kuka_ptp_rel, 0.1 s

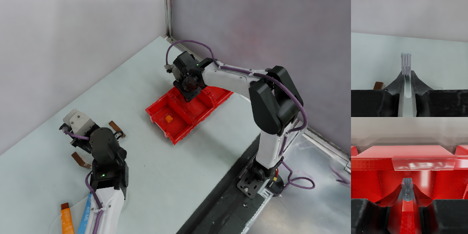R joints -6 112 79 -37 -1 -2, 407 -343 37, 35 -2 -94, -6 -100 0, 14. L joints -39 119 87 20 -47 -8, 519 50 197, 98 16 -14, 16 -99 -2, 8. Camera 153 -18 764, 29 -28 -91, -72 -70 -1

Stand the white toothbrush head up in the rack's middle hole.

R: GRIP(0.0)
L: GRIP(0.0)
